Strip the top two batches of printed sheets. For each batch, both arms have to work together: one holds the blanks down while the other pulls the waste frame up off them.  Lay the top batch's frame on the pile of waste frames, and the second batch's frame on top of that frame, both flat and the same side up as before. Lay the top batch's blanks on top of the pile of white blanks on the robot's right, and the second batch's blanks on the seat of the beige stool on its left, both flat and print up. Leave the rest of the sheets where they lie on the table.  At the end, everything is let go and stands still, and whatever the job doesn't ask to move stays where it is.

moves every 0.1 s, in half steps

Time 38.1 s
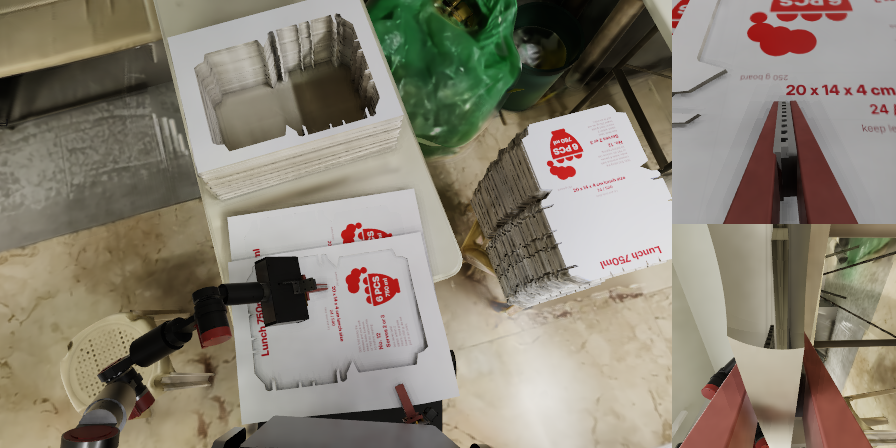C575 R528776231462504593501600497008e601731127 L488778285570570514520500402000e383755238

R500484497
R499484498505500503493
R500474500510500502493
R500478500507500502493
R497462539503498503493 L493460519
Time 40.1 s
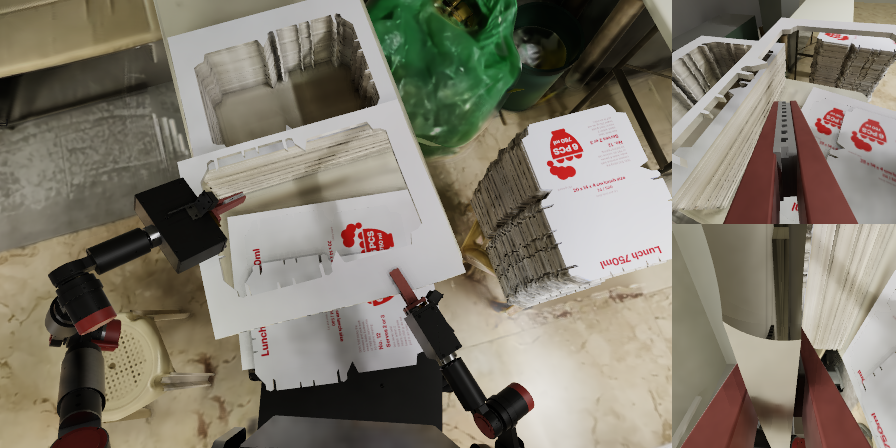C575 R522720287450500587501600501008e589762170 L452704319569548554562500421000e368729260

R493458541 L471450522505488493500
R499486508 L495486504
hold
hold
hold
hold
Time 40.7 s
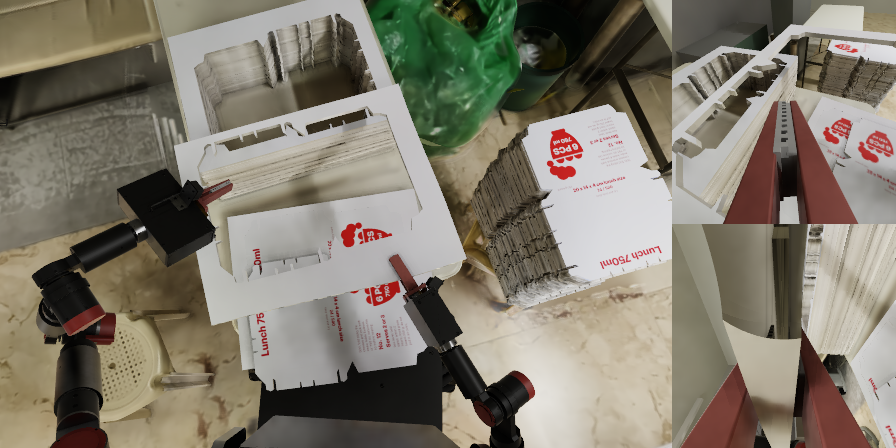C575 R522717291451499587501600501008e584763177 L449699321568545558565500424000e367726261

hold
hold
hold
R495500504500498500493e502502509
R486504512500496500493e501504520
R476510524501494502493e499506530
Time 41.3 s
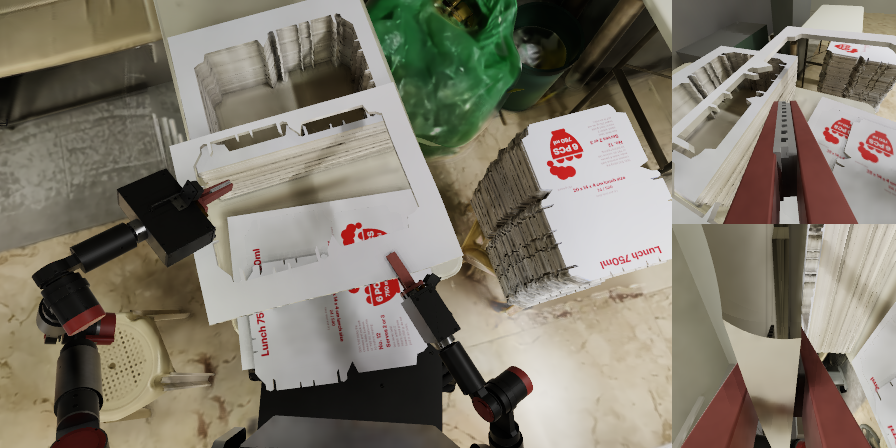C575 R520717293449499586500600501008e584764181 L449699321568545558565500424000e367726261

R465514536501492502493e498506541
R455516546501490502493e496506556
R450518556503488503493e496504566
R447520564503490503493e497502574
R445520574503490503493e494498582
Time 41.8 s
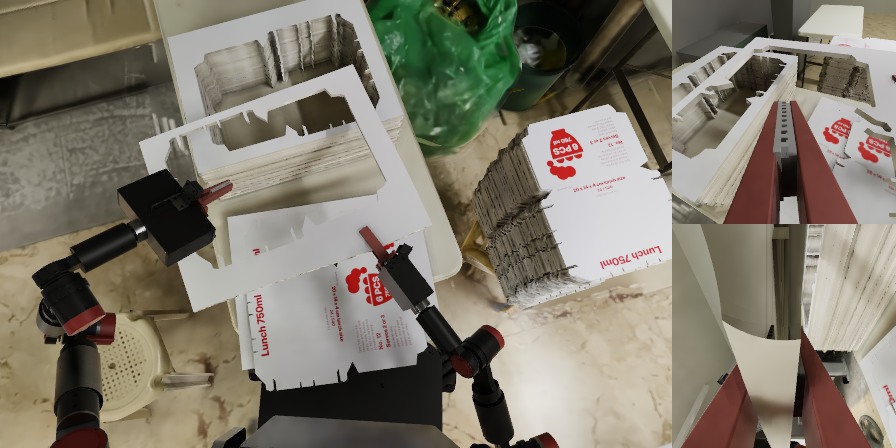C575 R507723308441496581497600503008e584764197 L449699321568545558565500424000e367726261

R449520581501490502493e493492587
R452520589500494503493e495486592
R460518595500496503493e496480593
R469518598e495474592
R478516603499502498493e493468590
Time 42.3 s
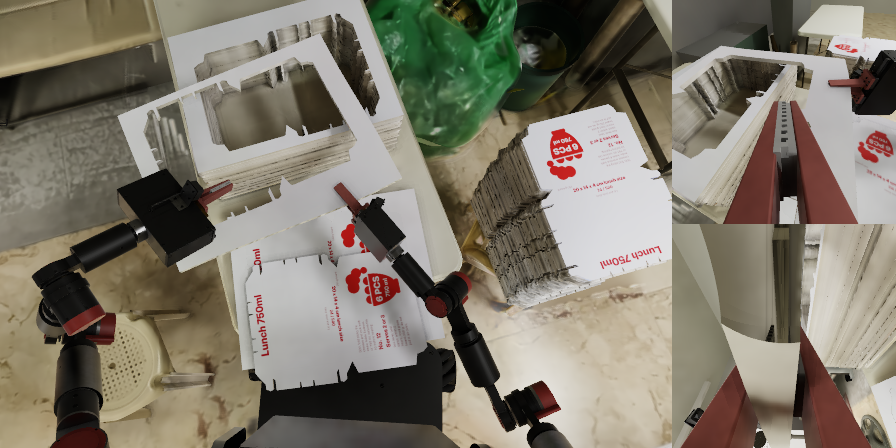C575 R496729333437496578496600502008e582759221 L449699321568545558565500424000e367726261

R487512604499506498493e493462587
R499508603500508497493e494460579
R510506600499508496493e493458572
R517504593500510497493e495458565
R523500585500512497493e496460556
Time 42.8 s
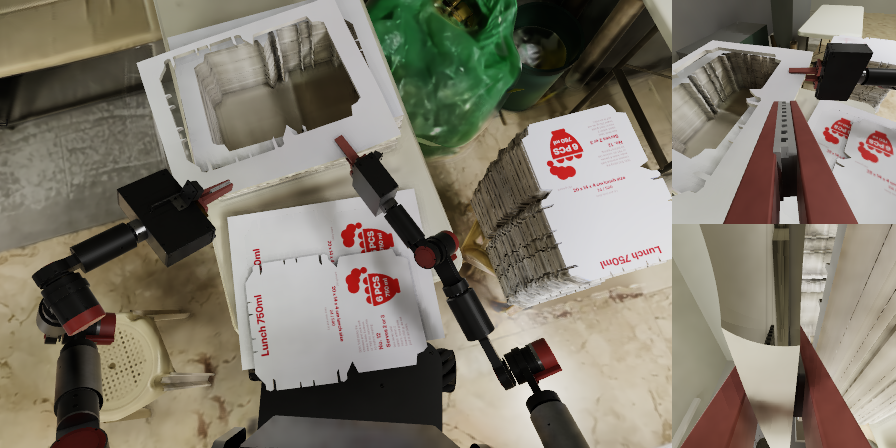C575 R497732360444498583499600502008e581749241 L449699321568545558565500424000e367726261

R524496574499512498493e495462546
R522494560500510497493e497468537
R518496542500506497493e498478525
R512496524e498488513
R505498509e498496504
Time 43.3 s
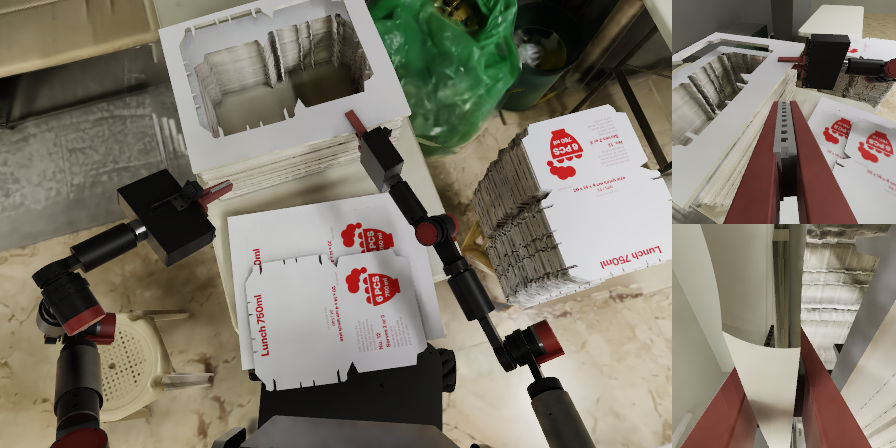C575 R502731372449498586501600502008e580743249 L449699321568545558565500424000e367726261

hold
hold
hold
hold
R500502500e492502494
R500504500e493502495
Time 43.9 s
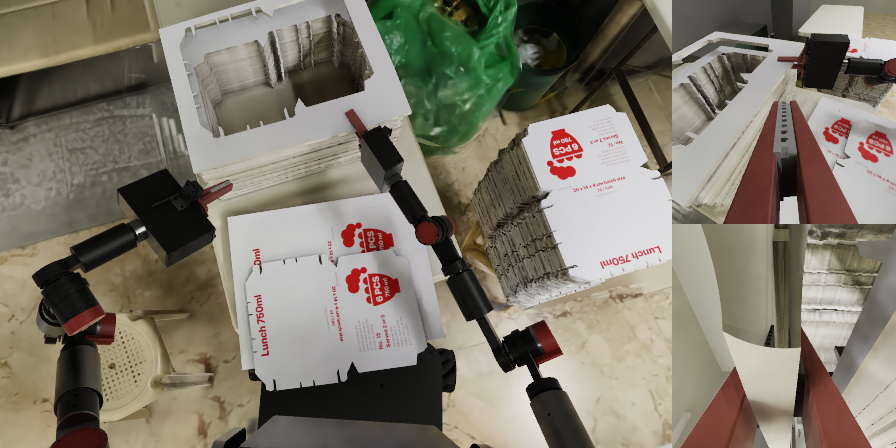C575 R502731372449498586501600503008e579743248 L449699321568545558565500424000e367726261

R499506498
R500506500
R500508500
R500508500497502500493
R501506502
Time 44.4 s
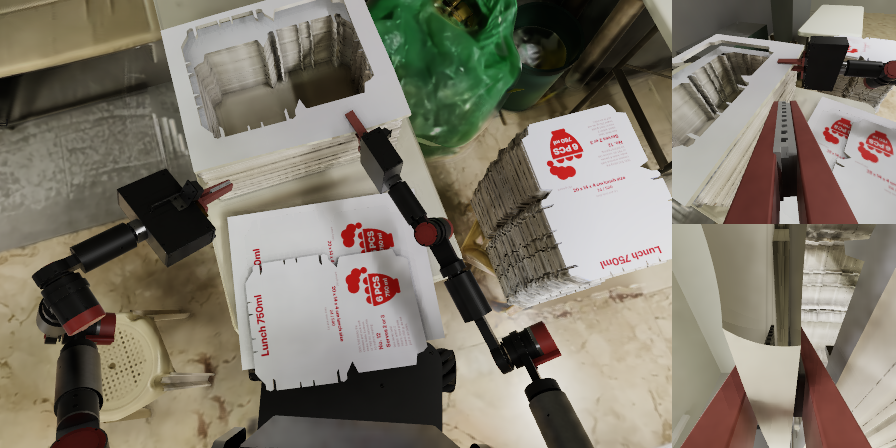C575 R502732372450499586501600502008e579743248 L449699321568545558565500424000e367726261

R499508498e514498507
R500508500e519496510
R503506500
R501506502
R500506500
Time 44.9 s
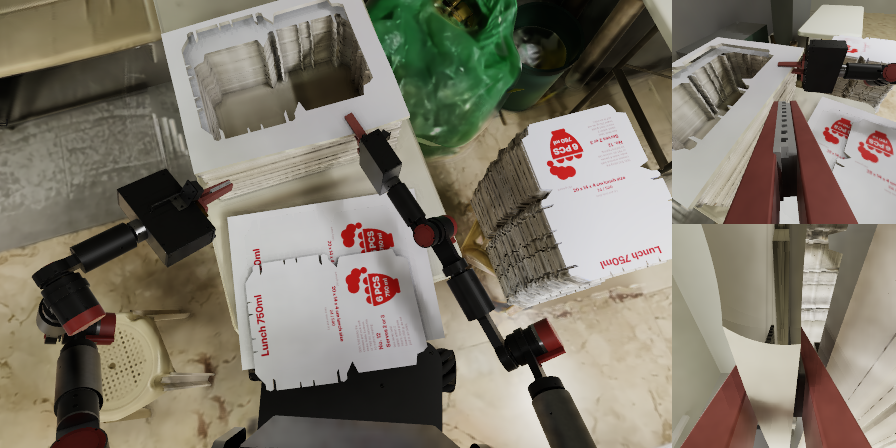C575 R502734372450500586501600501008e581743249 L449699321568545558565500424000e367726261

R500506500
R501506502
R501506502
R501506502
R502506499
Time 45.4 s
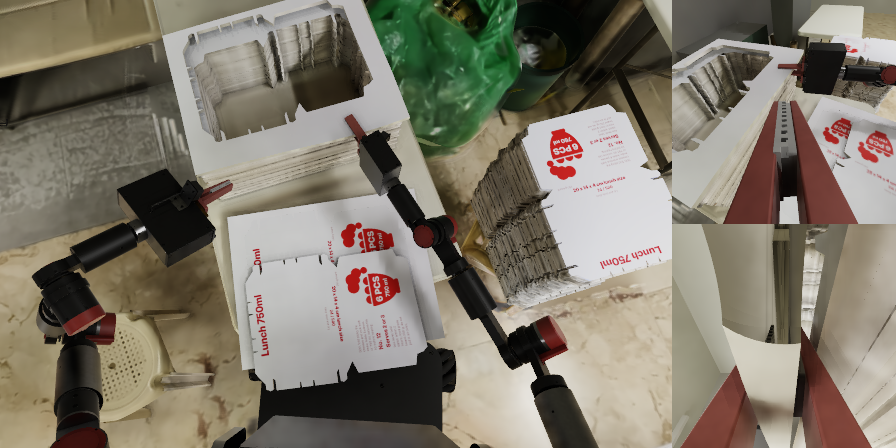C575 R502736372450500586501600501008e582742250 L449699321568545558565500424000e367726261

R502506499
R501508502497500500493
R501506502
R500506500
R500506500
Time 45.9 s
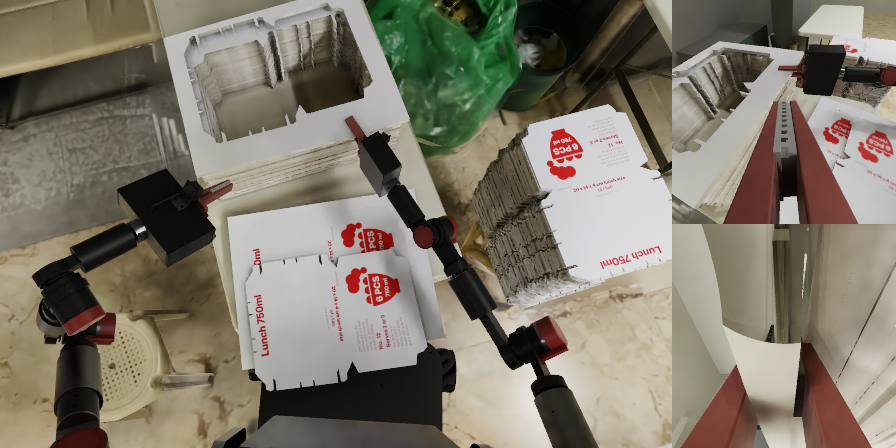C575 R502738371450500586501600500008e583742250 L449699321568545558565500424000e367726261

R501506502
R501508502
R501508502
R500508500
R500500500
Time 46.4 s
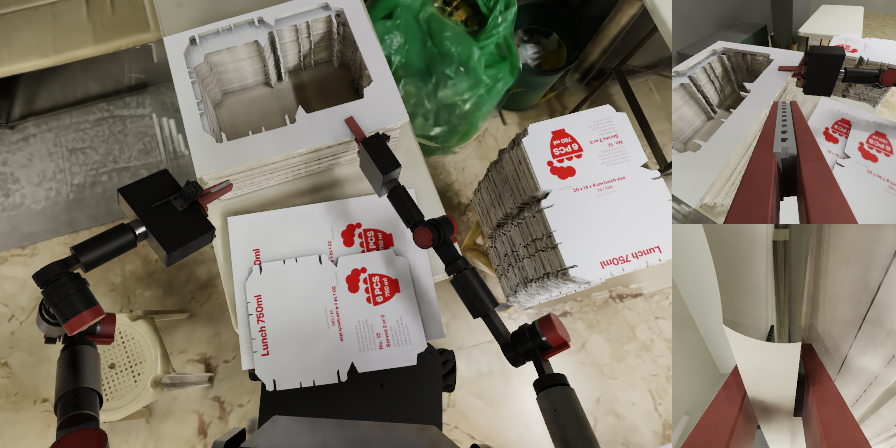C575 R502738372450500586501600501008e584742251 L449699321568545558565500424000e367726261

R500500500
hold
hold
hold
R502498499500500500514
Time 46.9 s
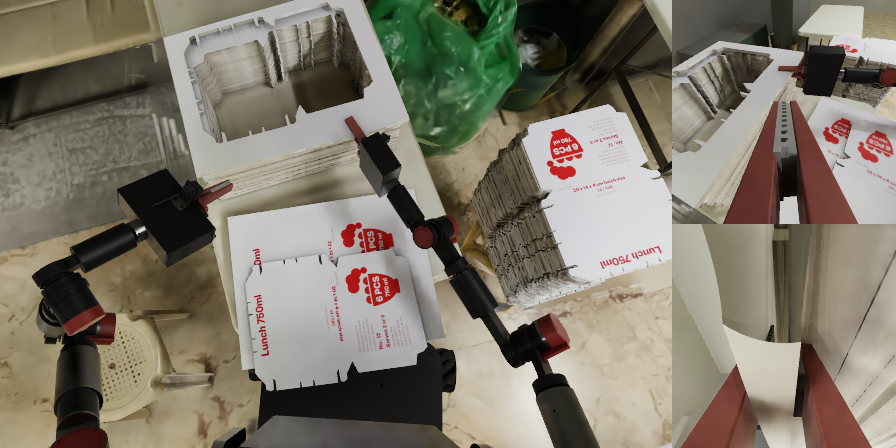C575 R502738372450500586501600501010e582742250 L449699321568545558565500424000e367726261

R502492496500500500507
R500490500492500494514
R498490501482500489509
R490492498475498487517
R495492504474500485512
